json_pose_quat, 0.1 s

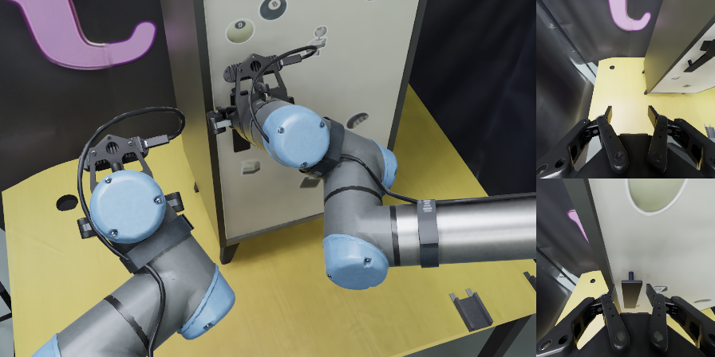R 553 124 557, 82 3 -57, 3 -100 0, 62. L 397 338 540, 57 1 -82, 2 -100 0, 70. Camera -190 322 1307, 60 -20 -77, -32 -95 0
{"right": {"position": [0.553, 0.124, 0.557], "rotation": [0.009, -0.887, -0.012, -0.462], "gripper": 0.062}, "left": {"position": [0.397, 0.338, 0.540], "rotation": [0.001, -0.953, -0.011, -0.302], "gripper": 0.070}}

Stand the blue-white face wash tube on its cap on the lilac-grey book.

{"right": {"position": [0.538, 0.123, 0.563], "rotation": [0.008, -0.887, -0.012, -0.462]}, "left": {"position": [0.396, 0.342, 0.541], "rotation": [0.001, -0.953, -0.011, -0.301]}}
